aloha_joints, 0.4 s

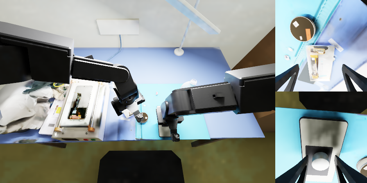R joints -55 26 104 -106 54 73 -13, 391 -108 26, 0 0 -100, -7 100 0, 49. L joints 69 -19 -110 92 19 -56 -38, 443 60 64, 3 -2 -100, -51 86 -3, 82. Torso joints 62. Base. Camera 221 25 587, 50 -1 -86, -1 -100 0
[1.204, -0.328, -1.919, 1.600, 0.337, -0.975, -0.668, 0.82, -0.961, 0.453, 1.816, -1.853, 0.938, 1.280, -0.231, 0.49, 0.062, 0.000, 0.000, 0.000]

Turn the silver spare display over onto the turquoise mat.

[1.173, -0.305, -1.930, 1.549, 0.272, -0.967, -0.609, 0.83, -0.982, 0.453, 1.785, -1.890, 0.907, 1.341, -0.231, 0.49, 0.062, 0.000, 0.000, 0.000]
